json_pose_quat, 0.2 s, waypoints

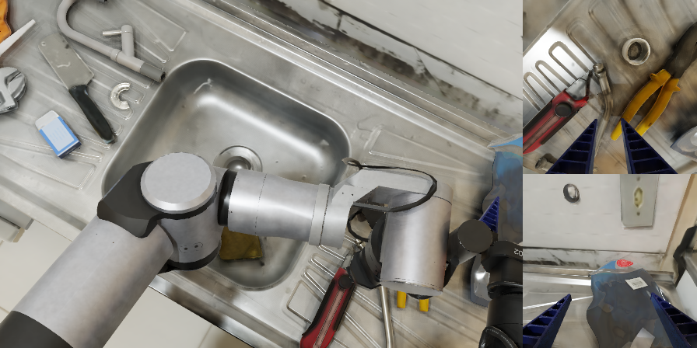R 533 -217 225, 95 15 -28, 15 -99 -4, 103. L 369 -72 152, 5 -5 -100, 78 -63 7, 32. Camera 185 45 1029, 25 14 -96, 49 -87 0
{"right": {"position": [0.533, -0.217, 0.225], "rotation": [0.060, -0.798, -0.048, -0.597], "gripper": 0.103}, "left": {"position": [0.369, -0.072, 0.152], "rotation": [0.032, 0.902, 0.430, 0.011], "gripper": 0.032}}

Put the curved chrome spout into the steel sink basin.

{"left": {"position": [0.371, -0.072, 0.150], "rotation": [0.031, 0.902, 0.430, 0.015], "gripper": 0.031}}
